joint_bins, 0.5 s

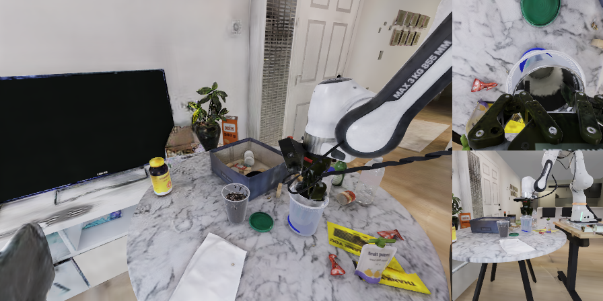R joints 2 14 2 -140 -5 156 148, 492 31 133, 2 -2 -100, 64 -77 3, 53. Camera 334 529 529, 65 -61 -45, -70 -72 -3

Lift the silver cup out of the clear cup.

123 128 133 128 126 128 130 155
